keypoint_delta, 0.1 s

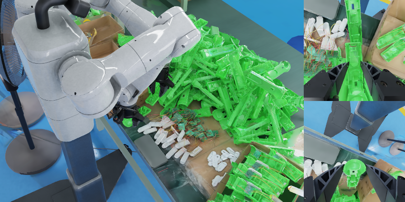R -94 1056 923, -4 98 19, -85 -13 51, 53. L 21 1051 1074, -10 99 -6, -77 -3 63, 41. Camera 1141, 0 71 70, 100 0 0

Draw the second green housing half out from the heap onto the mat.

R498499496467494520535505478 L500500500507501494492500506
